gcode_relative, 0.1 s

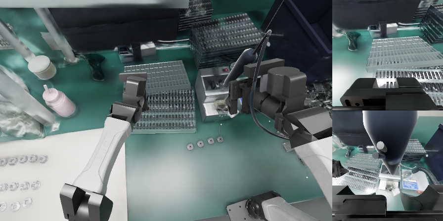R 335 -330 246, 77 -6 -64, -9 -100 -2, 74. L 515 -33 89, 66 -22 -72, -30 -95 1, 11. Camera 150 -13 788, 39 -14 -91, -35 -94 0

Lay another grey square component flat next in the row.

T2 G91 G1 X1.3 Y0.6 Z-2.3 A0.1 B0.2 C-0.1 S11.5
